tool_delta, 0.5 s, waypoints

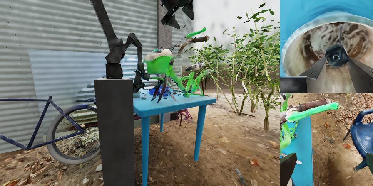R 220 -253 516, 73 65 22, 29 0 -96, 86. L -50 168 847, -23 97 -11, 47 1 -88, 24. Camera 205, 0 19 98, 100 0 0

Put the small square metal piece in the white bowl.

R500500500500500500500 L504501510499500500476
